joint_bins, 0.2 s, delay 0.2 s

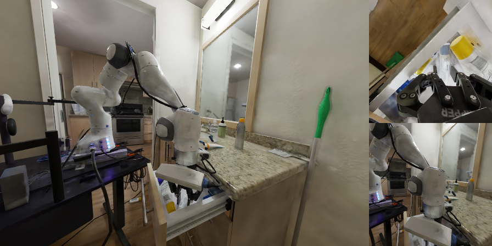R joints -73 46 -11 -103 16 148 -112, 636 68 -112, 0 0 -100, -96 -27 0, 36. Camera 829 -219 232, -58 80 -13, 80 59 5

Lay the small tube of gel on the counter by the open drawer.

128 128 128 128 128 128 128 96
